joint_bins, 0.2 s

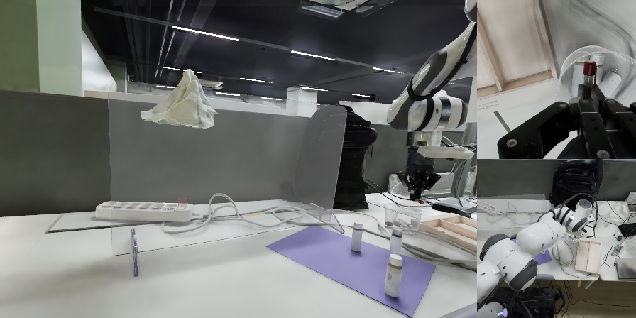R joints -52 52 10 -72 -8 125 -16, 533 -542 119, 2 -2 -100, 43 90 -1, 8. Camera 47 317 297, 92 -39 -10, -38 -92 5

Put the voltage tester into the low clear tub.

130 139 128 137 128 129 132 0
